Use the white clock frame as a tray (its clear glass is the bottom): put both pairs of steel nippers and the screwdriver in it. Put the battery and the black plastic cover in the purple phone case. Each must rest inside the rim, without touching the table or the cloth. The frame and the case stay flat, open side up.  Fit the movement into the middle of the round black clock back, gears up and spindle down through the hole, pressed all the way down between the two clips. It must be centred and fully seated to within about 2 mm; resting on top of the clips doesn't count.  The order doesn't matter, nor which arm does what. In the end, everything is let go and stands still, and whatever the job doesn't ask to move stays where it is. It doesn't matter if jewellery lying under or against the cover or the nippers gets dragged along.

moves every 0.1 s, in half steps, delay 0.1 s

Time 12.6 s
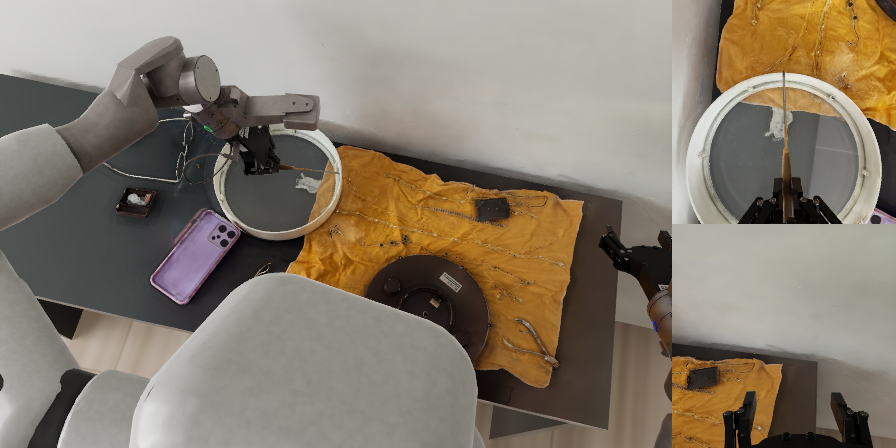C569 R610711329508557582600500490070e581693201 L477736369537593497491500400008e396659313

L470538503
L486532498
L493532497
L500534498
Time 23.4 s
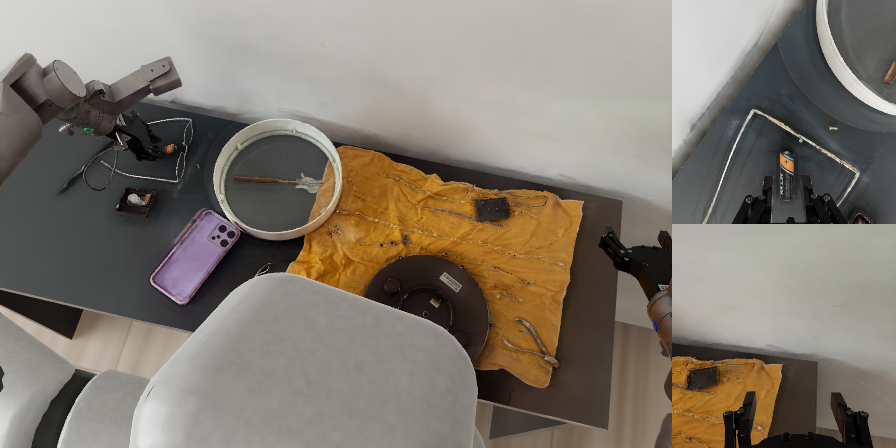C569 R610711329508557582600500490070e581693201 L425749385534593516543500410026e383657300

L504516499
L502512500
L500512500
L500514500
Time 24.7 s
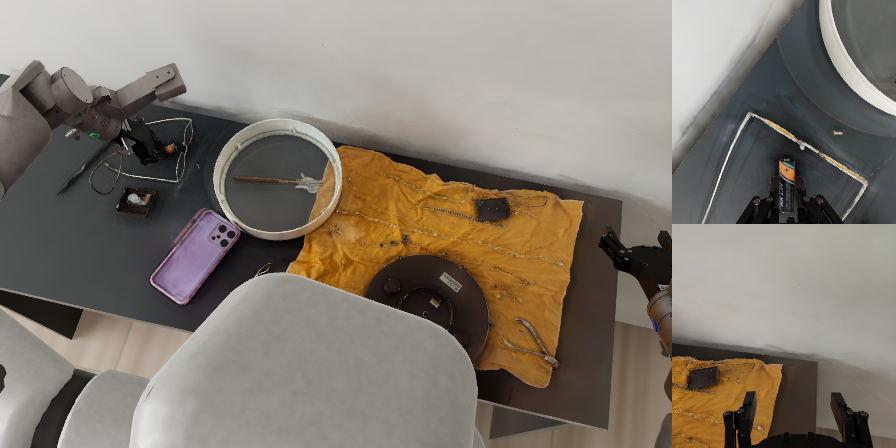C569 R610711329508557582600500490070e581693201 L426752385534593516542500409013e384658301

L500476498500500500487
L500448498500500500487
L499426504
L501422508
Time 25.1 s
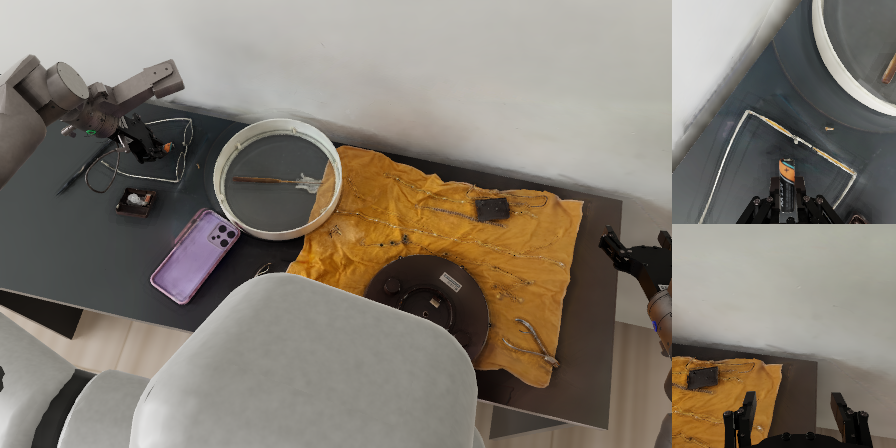C569 R610711329508557582600500490070e581693201 L426745384534593515542499409013e383656300

L501452508
L501480506
L500496502
L500496502
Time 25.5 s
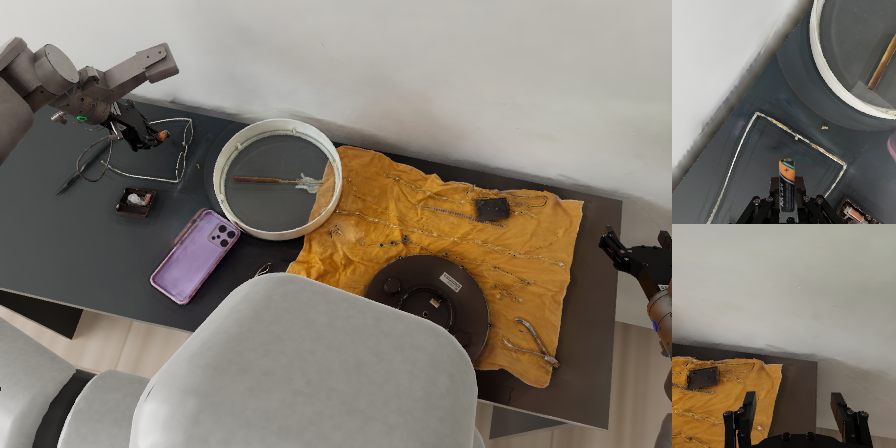C569 R610711329508557582600500490070e581693201 L426739385534593516542500409013e381653299

L500496502
L500496502
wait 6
L505500473500516500490
L511498447500534500490
L508504432498540502490
L510506429498540502490
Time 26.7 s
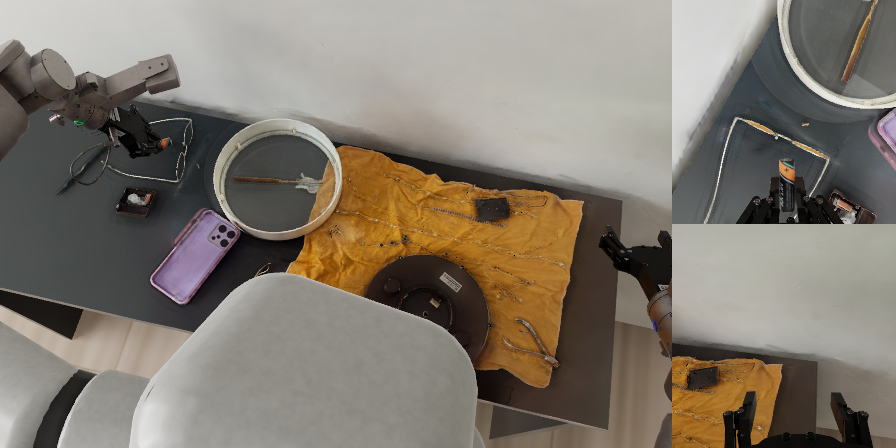C569 R610711329508557582600500490070e581693201 L428738377537593510524501403013e379650296

L510506429498540500490
L510506431498538500490
L508506432498538502490
L510504429498540500490
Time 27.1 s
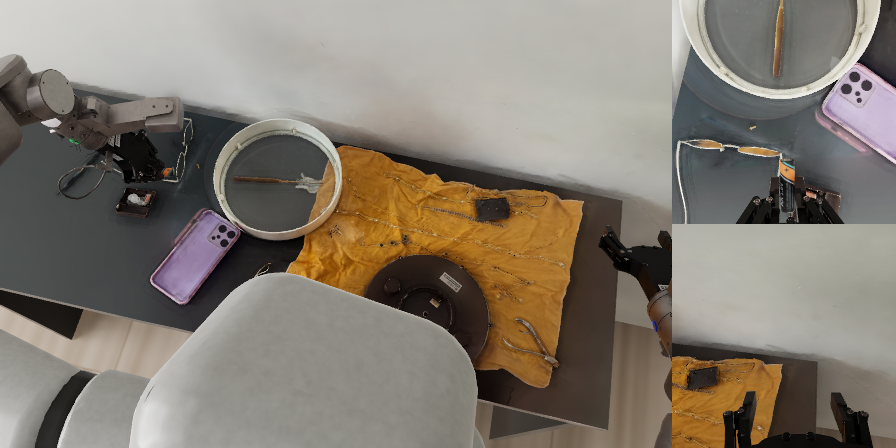C569 R610711329508557582600500490070e581693201 L430738365538593500500501400013e377647293

L512504429498540500490
L510504429498540502490
L512504429498540500490
L512504431498540500490
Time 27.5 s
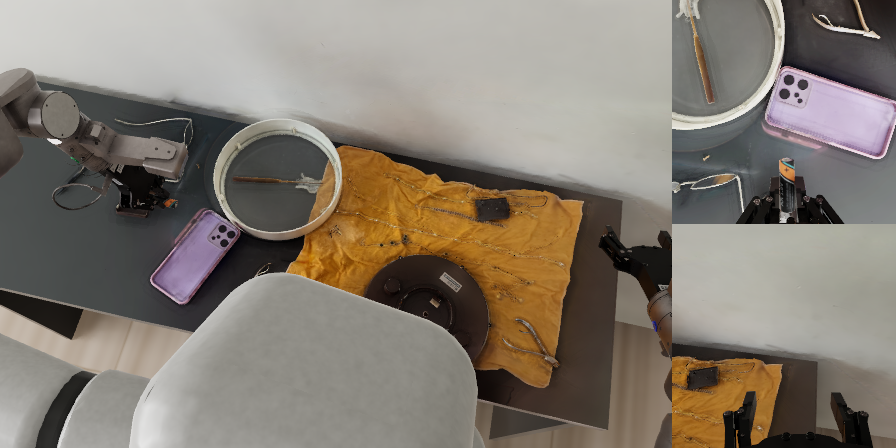C569 R610711329508557582600500490070e581693201 L433737350535593488467501406013e375645290

L510504431498540500490
L512502431498540500490
L505504457498522500490
L505504460500520500490
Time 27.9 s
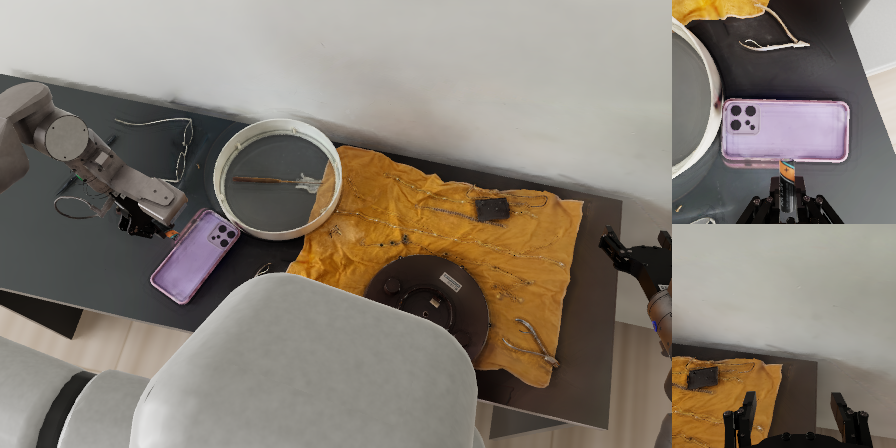C569 R610711329508557582600500490070e581693201 L435737339531593480445500416013e374643288

L505502457500524500490
L508502454498524500490
L503504473498514500490
L502504477498512500490
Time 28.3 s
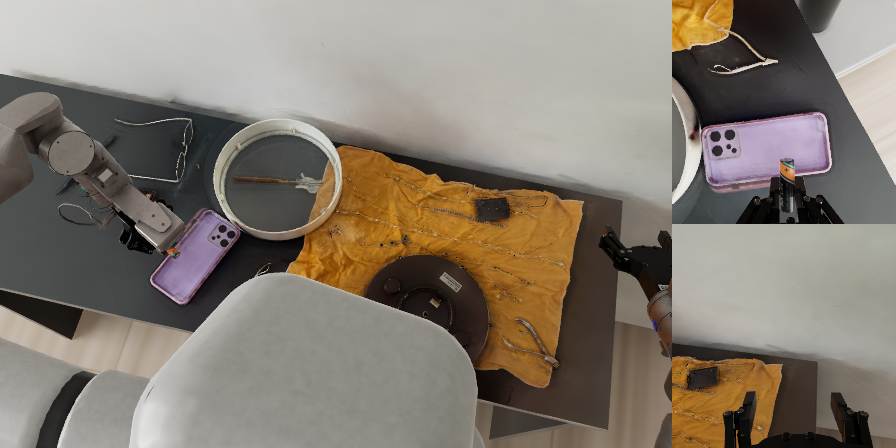C569 R610711329508557582600500490070e581693201 L437737333528593476434501425013e374642288

L502504475498512500490
L503504473498512500490
L502504477498510500490
L500504480498510500490
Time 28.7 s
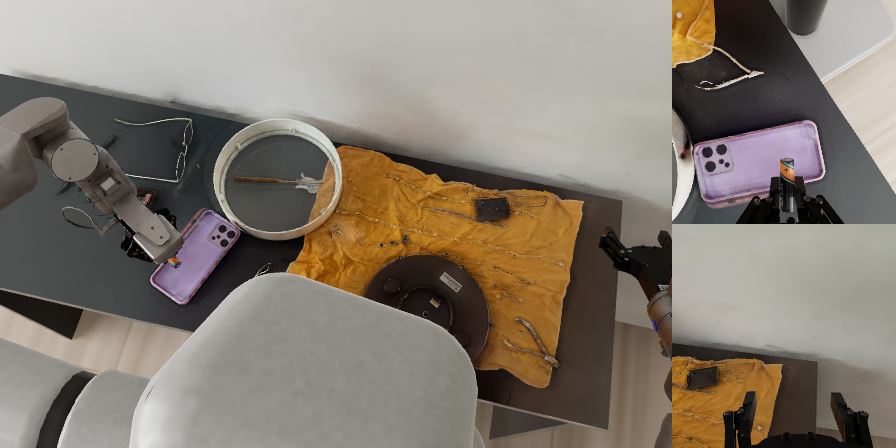C569 R610711329508557582600500490070e581693201 L437737329526593473428500430013e373642287

L501504482500510502490
L500502480500510502490
L501502482498508500490
L500504488
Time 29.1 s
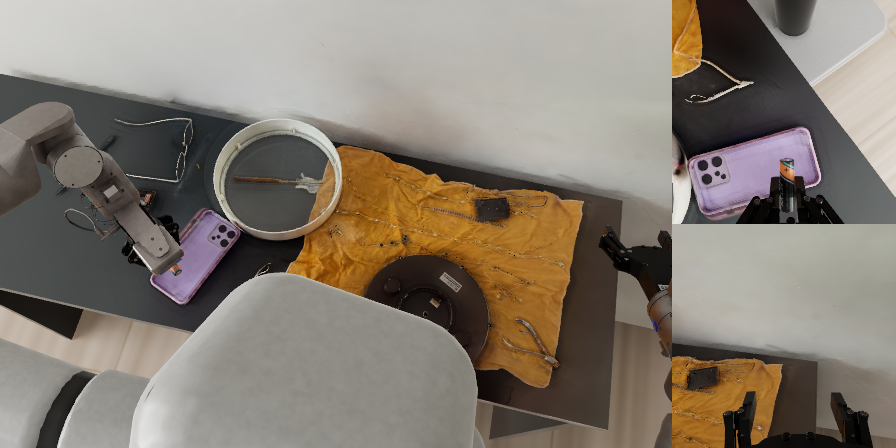C569 R610711329508557582600500490070e581693201 L438737327524593472424500434013e373642287

L499504492
L499504494
L499504494
L499504494
L499504496
hold
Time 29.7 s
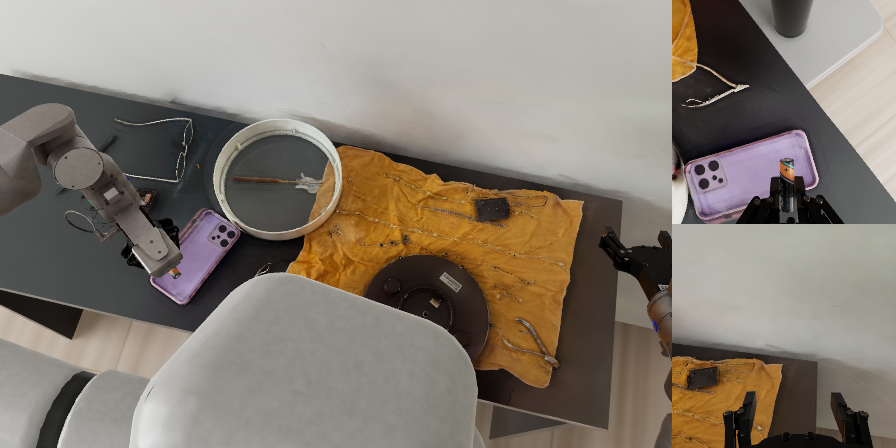C569 R610711329508557582600500490070e581693201 L437737326524593472424500435013e373642287

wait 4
L500522498
L500540498
L501534496
L502528498
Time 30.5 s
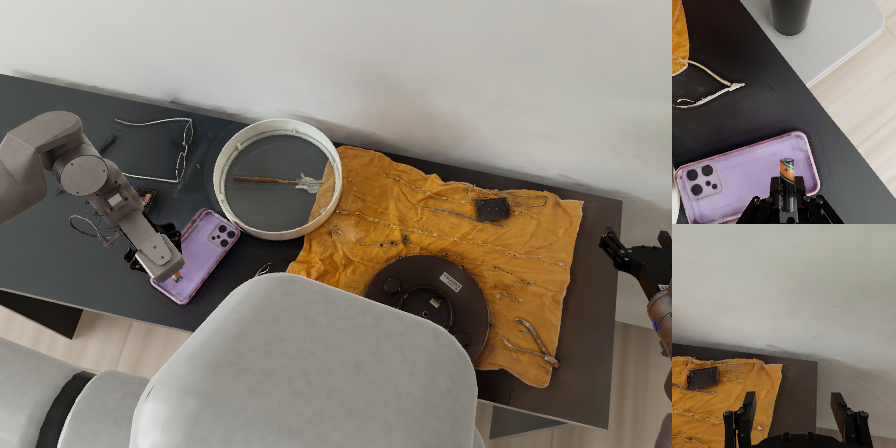C569 R610711329508557582600500490070e581693201 L437743325524593471424499435013e374644288

L502526500
L502526498
L502520498
L500516500
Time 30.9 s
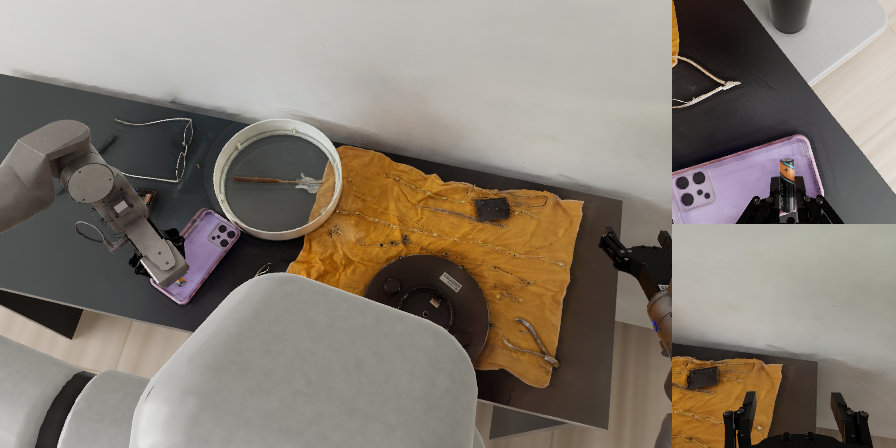C569 R610711329508557582600500490070e581693201 L438748325524593471424499435013e375646290

L500514500
L500514500
L502514500
L502510500
